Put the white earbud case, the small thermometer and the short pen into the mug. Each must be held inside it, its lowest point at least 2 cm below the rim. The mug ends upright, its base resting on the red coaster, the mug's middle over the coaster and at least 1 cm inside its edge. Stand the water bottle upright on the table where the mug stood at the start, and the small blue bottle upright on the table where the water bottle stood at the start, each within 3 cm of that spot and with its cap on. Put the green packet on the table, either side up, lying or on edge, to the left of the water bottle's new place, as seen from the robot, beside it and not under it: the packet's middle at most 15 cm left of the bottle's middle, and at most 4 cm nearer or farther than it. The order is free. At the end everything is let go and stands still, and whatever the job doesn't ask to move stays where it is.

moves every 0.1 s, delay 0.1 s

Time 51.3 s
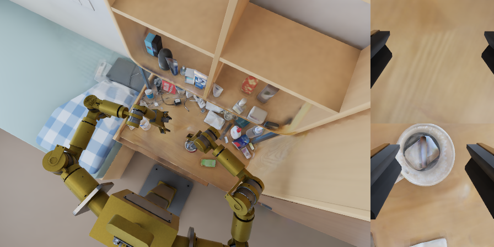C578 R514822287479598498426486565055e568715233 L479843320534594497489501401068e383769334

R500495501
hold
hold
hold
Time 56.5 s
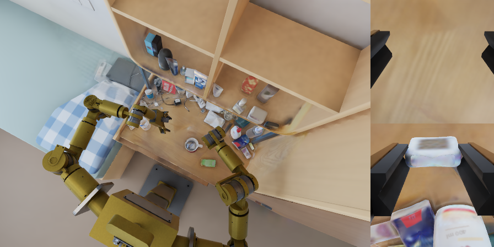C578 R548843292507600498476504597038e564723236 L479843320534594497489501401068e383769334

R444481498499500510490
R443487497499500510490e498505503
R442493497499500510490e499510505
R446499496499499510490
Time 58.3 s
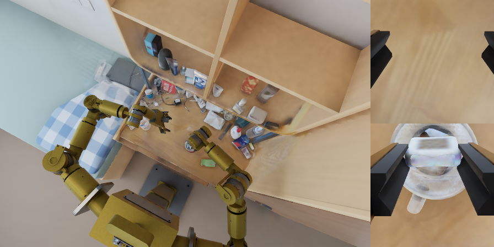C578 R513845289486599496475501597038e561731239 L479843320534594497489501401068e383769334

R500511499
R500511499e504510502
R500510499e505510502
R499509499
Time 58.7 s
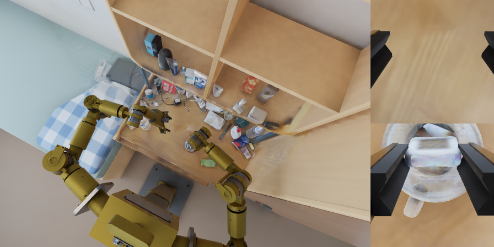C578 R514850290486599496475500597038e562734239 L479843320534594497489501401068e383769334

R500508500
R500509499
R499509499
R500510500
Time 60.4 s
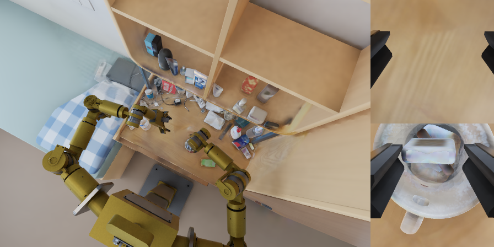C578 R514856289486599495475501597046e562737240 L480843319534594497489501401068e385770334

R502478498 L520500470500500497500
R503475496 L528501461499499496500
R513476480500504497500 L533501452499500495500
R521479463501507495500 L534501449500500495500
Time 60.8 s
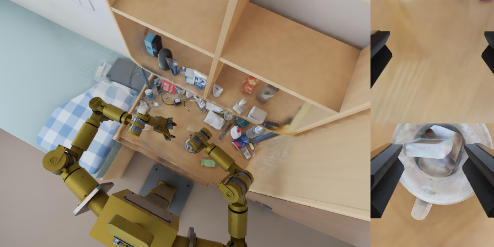C578 R517847282489599495480503598046e566725236 L493842303541591497492501400068e394772329

R528478455501507494506 L535501447500501496500
R531476452501507493506 L535502447499501496500
R530476453501507493508 L537502448499500495500e536513473
R531476453501507493505 L538503449500500495500e536514469
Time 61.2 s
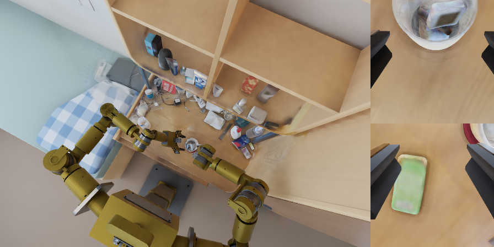C578 R529838261498600496492504600053e572705226 L509843283548588498494501400068e408775320

R534476456501508493507 L542506451499501495500
R538475459501508493505 L545509456499500496500
R544475468501508493508e495459460 L548512464499499496500
R550475476501509493505e493463459 L551514468500500495500
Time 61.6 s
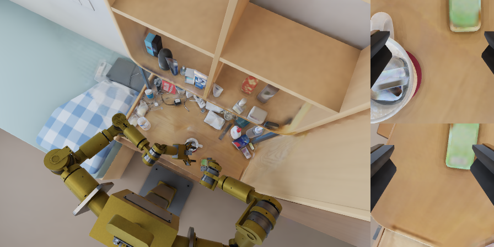C578 R545829245507600496505504600061e574690212 L529847268554584497495500400068e421779307

R557477491502509492507 L548516477500500496500
R558479500501508493500 L545517483500500497500
R552483508501507495505 L534513490
R547486514501506496500e510498493 L522509493500499499500
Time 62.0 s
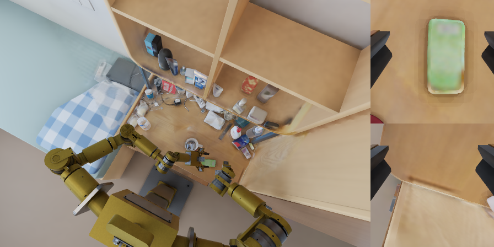C578 R566822245515599496515502599066e576683204 L544852263557582498495501400068e429780297

R534491513500504498500e504500498 L511504496
R523494511500503498500 L503502497e502493501
R511498506 Le501492504
R503500502 L500499503
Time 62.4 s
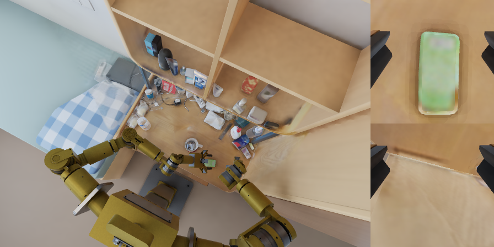C578 R576818250518598497519500598067e578683202 L547854262557582498496500400068e431779293

hold
hold
hold
L500508499
L500516498500501500500
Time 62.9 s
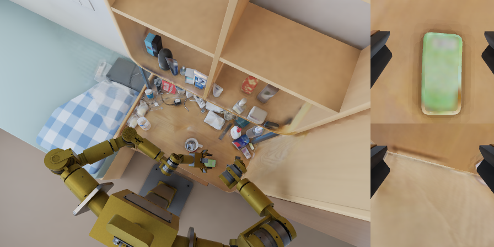C578 R576818250518598496519500598067e578683202 L547854261558582498495501400068e431779293

L499524497
L498528496499501500500
L497527497
L497524499500501501500e499506498
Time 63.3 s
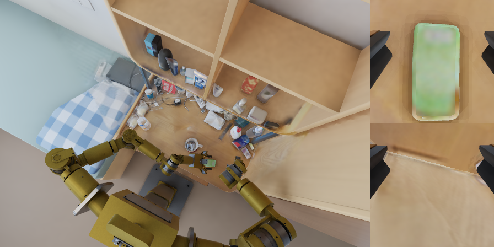C578 R576818250518598496519500598067e578683202 L547865260558582496494499400068e430783292

L497519499e500502499
L498514501
L498511501
L498509500
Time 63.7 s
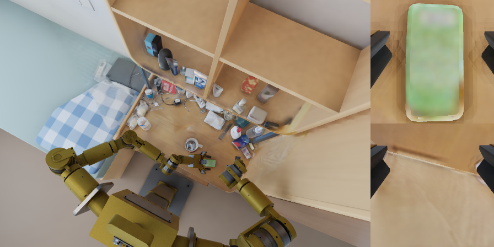C578 R576818250518598496519500598067e578683202 L546870260557582496493500400068e429785291

L499505500
L499502500
L500500500500500500467
L500500500500500500467
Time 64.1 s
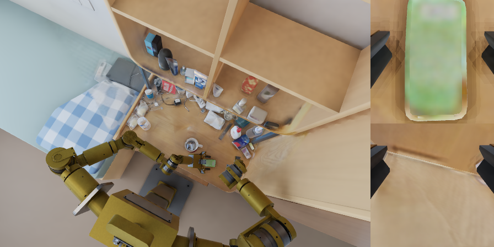C578 R576818250518598496519500598067e578683202 L546871260557582496493500400050e429786291

L500500500500500500477
L500501500500500500495
hold
hold
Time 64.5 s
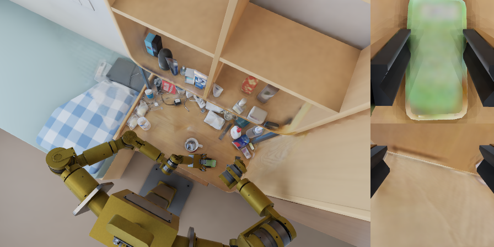C578 R576818250518598496519500598067e578683202 L546871260558582496493500400040e429785291

hold
L500500500500500500507
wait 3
L500490500
L500480500
L501465508
L502454516
L505456535500502499500
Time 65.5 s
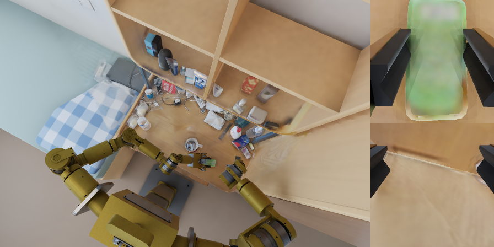C578 R576818250518598496519500598067e578683202 L545860263557582496493500400040e429780296

L507462549500504499500
L506465559500502499500
L505465558500502499500
L496471558500503499500
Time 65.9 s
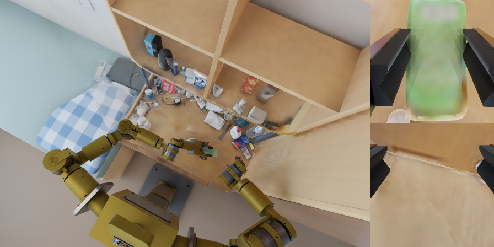C578 R576818250518598496519500598067e578683202 L547846283556582492486500401040e426771305

L489475559500503499500
L474487555500504500500
L464495551500504500500
L455506543500504500500
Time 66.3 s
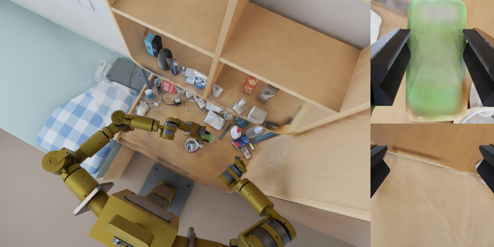C578 R576818250518598496519500598067e578683202 L535841306556582488477501403040e413769318

L450514536499504500500
L446519533499505500500
L446520532500504500500
L446520531500504500500
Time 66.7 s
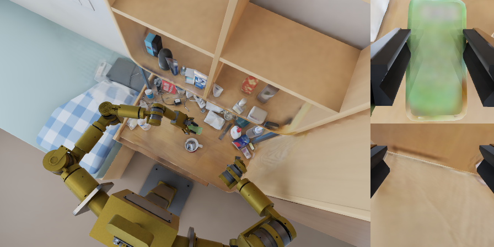C578 R576818250518598496519500598067e578683202 L513848318555582483469501405040e394774329

L446520530499504500500
L445519530499504501500
L445519530500504501500
L447519530500504500500
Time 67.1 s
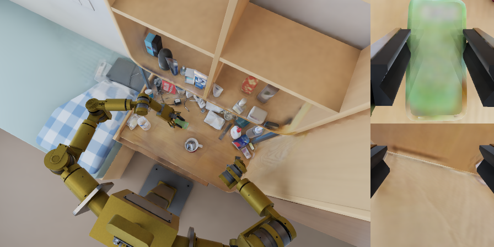C578 R576818250518598496519500598067e578683202 L494854327553582479462501408040e378778333

L446520529499504500500
L450520527499503500500
L455521525500502501500e473512497
L473522515e486513495
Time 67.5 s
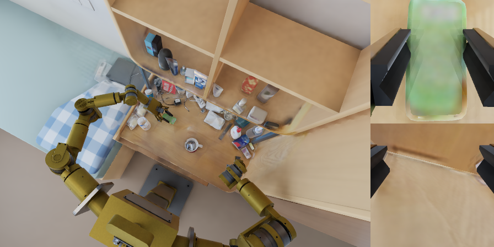C578 R576818250518598496519500598067e578683202 L473863337551582475455501411040e365782333

L490522506499500500500
L497512501
L499504500
hold
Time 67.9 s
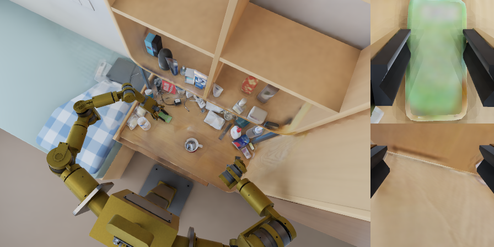C578 R576818250518598496519500598067e578683202 L470869339551582475455500411040e362785332

hold
L500503500
L499507499
L499509499
L500508499
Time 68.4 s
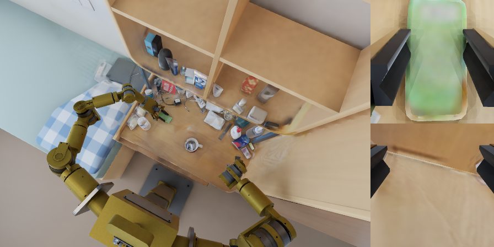C578 R576818250518598496519500598067e578683202 L470870338551582475455500411040e362786332

L500504500
hold
L500500500500500500520
L500500500500500500520
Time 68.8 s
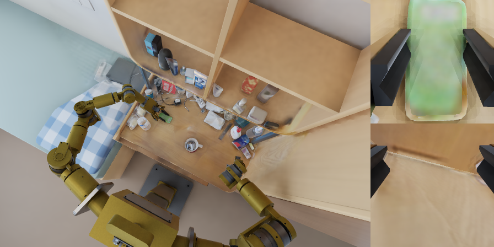C578 R576818250518598496519500598067e578683202 L471871338552582475455500410044e362786332

L500500500500500500515
hold
hold
hold
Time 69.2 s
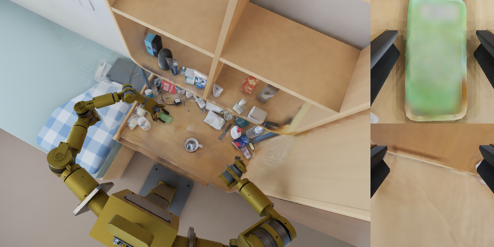C578 R576818250518598496519500598067e578683202 L470871338551582474455500411058e362785332

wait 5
L500491500
L500481500
L497467507500501499500
L494458512499502498500
L480459524498504496508
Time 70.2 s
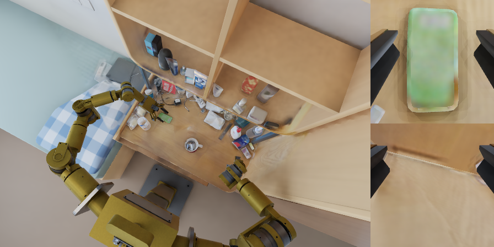C578 R576818250518598496519500598067e578683202 L467858340551581471452499412059e359782333

L466465534498505493508
L459468538499503493512
L458468535499503493508
L455467526498505493513
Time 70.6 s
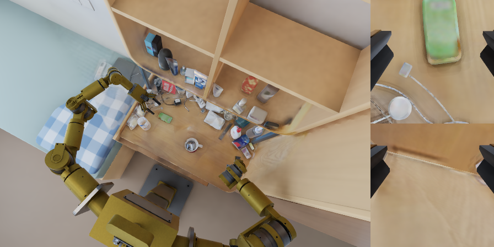C578 R576818250518598496519500598067e578683202 L450845352556575464444503417072e354776335

L452466518497506493509
L454472495495509493513
L458478474493511494509
L468490461493510496510
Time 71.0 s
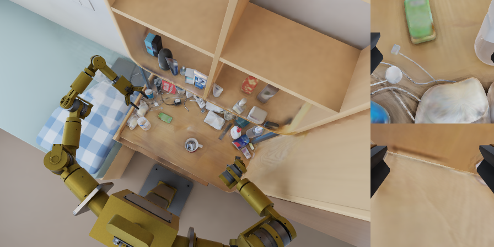C578 R576818250518598496519500598067e578683202 L433835349557567452434502425084e349774335

L478498457493509498506e482516492
L485502464496506499505e483516492
L492502475498503499500
L494502488
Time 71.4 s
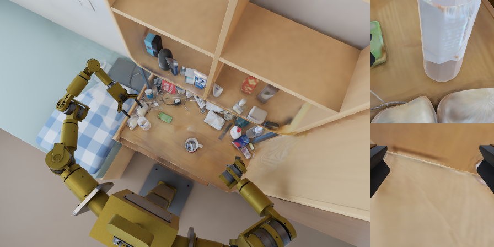C578 R576818250518598496519500598067e578683202 L427834334553562443427500431089e343778333

L497502497
hold
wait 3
L506504495
L511509490
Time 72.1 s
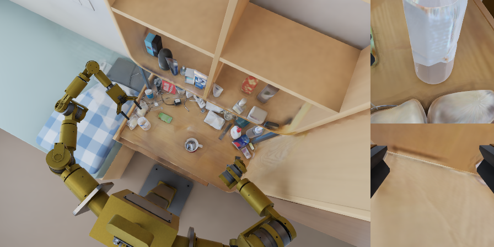C578 R576818250518598496519500598067e578683202 L427835333554562443427499431089e341779332

L514514485
L516516483
L515517482
L513517482
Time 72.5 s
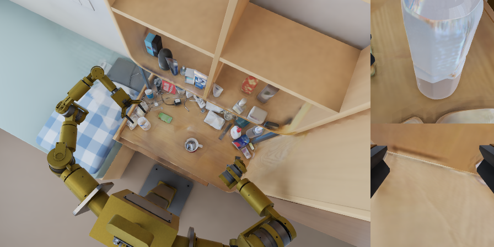C578 R576818250518598496519500598067e578683202 L434841327554562443427500431089e340782330

L512516483
L511515484
L508512489
L505508492
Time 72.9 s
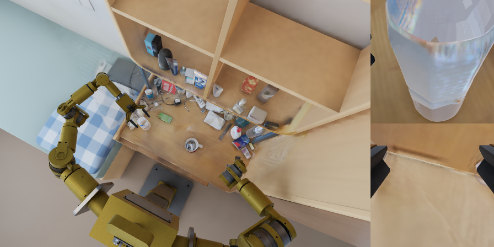C578 R576818250518598496519500598067e578683202 L439846322554562443427500431089e340785329

L502503496500500500463
L500501498500500500463
L500501500500500500472
L500501500500500500491
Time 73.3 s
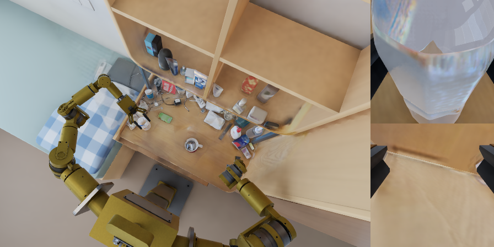C578 R576818250518598496519500598067e578683202 L440847321554562443427500431057e341786329

L500500500500500500495
L500500500500500500495
L500500500500500500495
L500500500500500500505
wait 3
L500490500
L500481500
L516478502500497499500
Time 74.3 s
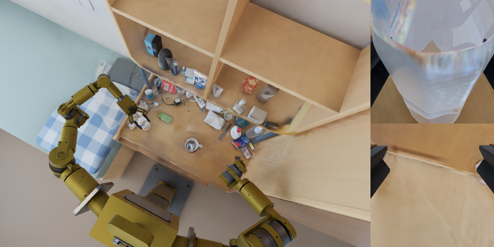C578 R576818250518598496519500598067e578683202 L439844320553562443427499431057e341786329

L532479504500494499500
L547487503501493500500
L557495503501492500500
L560498501500491499500
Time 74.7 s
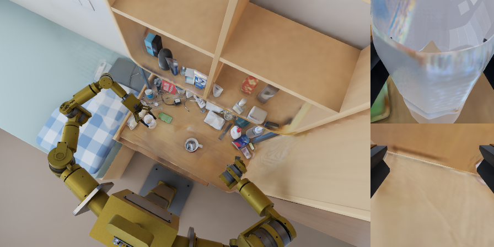C578 R576818250518598496519500598067e578683202 L460839324561562451438499422057e348785331

L560499501500491499500
L559499501500491499500
L560498501500491499500e536508499
L555500500500492500500e536508497
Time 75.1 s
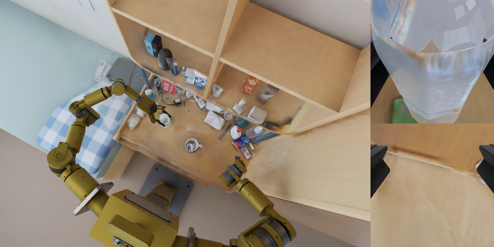C578 R576818250518598496519500598067e578683202 L482840325567562460449500414057e359787331

L552502498500493500500
L532510498500496499500
L513516497
L503512499
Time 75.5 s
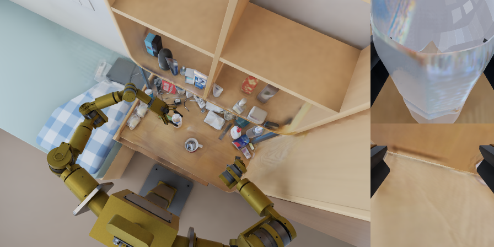C578 R576818250518598496519500598067e578683202 L496843326570561464455500411057e368789330

L501504499
hold
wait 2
L500504499
L500508499
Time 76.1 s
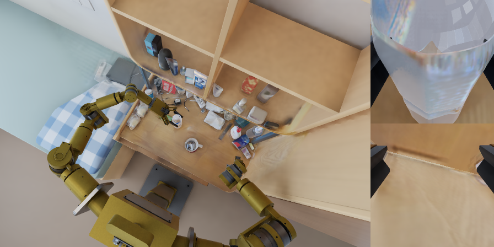C578 R576818250518598496519500598067e578683202 L496844325570562464455500411057e369790330

L500509499
L500508500
L500504500
hold
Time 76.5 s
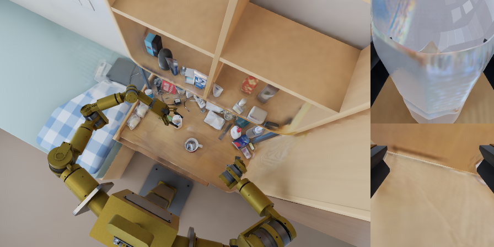C578 R576818250518598496519500598067e578683202 L496847325570561464455500411057e369791329

L500500500500500500534
L500500499500500500534
L500501500500500501525
L500500500500500500508
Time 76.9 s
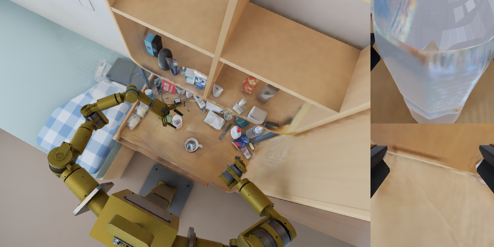C578 R576818250518598496519500598067e578683202 L496847325570561464455500411090e369791329

hold
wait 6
L493494504
L486488507
L476480514
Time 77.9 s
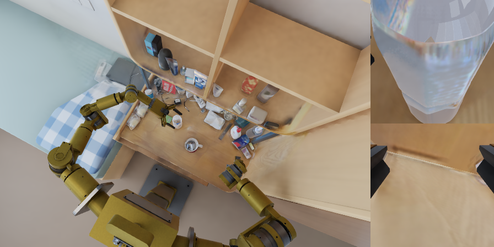C578 R576818250518598496519500598067e578683202 L493846326570562464455500411090e366790330

L469473517
L473467529500490501500
L478464538500482501500
L487470540501476501500
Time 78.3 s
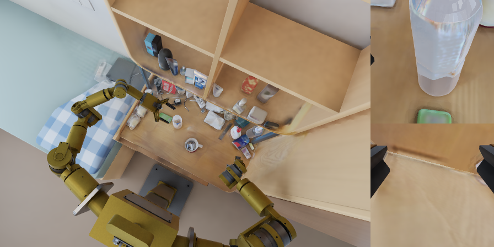C578 R576818250518598496519500598067e578683202 L483833336573562473467498406090e355786332

L496476540500471502500
L495484532500471502495
L492488529500471502495
L485498521500472502493e493509494
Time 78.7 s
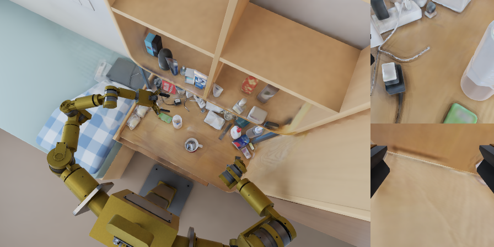C578 R576818250518598496519500598067e578683202 L480824354576564512519495402085e346784331

L482504515500472502500e502518493
L480512508499472502500
L480514505499472502500
L479517503498472502495
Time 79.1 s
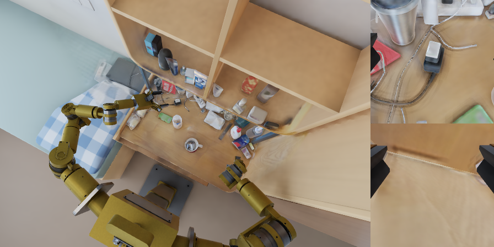C578 R576818250518598496519500598067e578683202 L471827361564566539556495417083e349789329

L480515503498472502495
L480515503498472502494
L482514503498473502500e553524484
L482514504498472502495e554523480
